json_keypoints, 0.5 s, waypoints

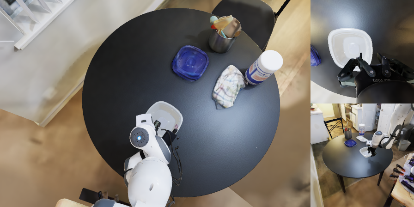R 542 26 58, 21 -7 -98, -93 30 -22, 61. Camera 390 -33 1206, 25 8 -96, 30 -95 0
{"arm": {"points": [517.2, 33.8, 175.6, 579.6, 13.8, 67.3, 504.8, 37.9, 49.7]}}

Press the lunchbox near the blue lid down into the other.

{"arm": {"points": [548.3, 22.8, 126.5, 589.8, 9.1, 6.0, 504.6, 37.3, 6.9]}}
